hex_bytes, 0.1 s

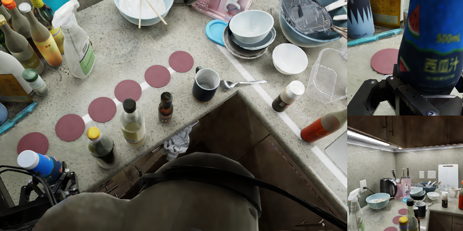R -280 772 149, -28 36 89, 95 -1 31, 71. Camera 853, 7 92 38, 100 -7 0

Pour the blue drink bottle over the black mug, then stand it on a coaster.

83A7FB7F47E880080AA4A
